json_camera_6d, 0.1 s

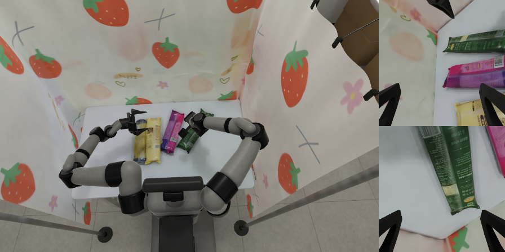R 44 5 1268, 11 27 96, -67 -69 27, 89. L -238 -29 1226, 90 -15 41, 4 96 27, 90. Camera 1279, 0 -48 -88
{"right": {"position": [0.044, 0.005, 1.268], "rotation": [-0.738, 0.667, -0.101, -0.665, -0.695, 0.273], "gripper": 0.089}, "left": {"position": [-0.238, -0.029, 1.226], "rotation": [0.437, 0.227, -0.870, 0.040, 0.962, 0.271], "gripper": 0.090}}

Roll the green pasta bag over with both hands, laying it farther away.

{"right": {"position": [0.040, 0.004, 1.295], "rotation": [-0.690, 0.713, -0.123, -0.714, -0.643, 0.275], "gripper": 0.089}, "left": {"position": [-0.237, -0.036, 1.229], "rotation": [0.388, 0.242, -0.889, 0.066, 0.955, 0.288], "gripper": 0.089}}
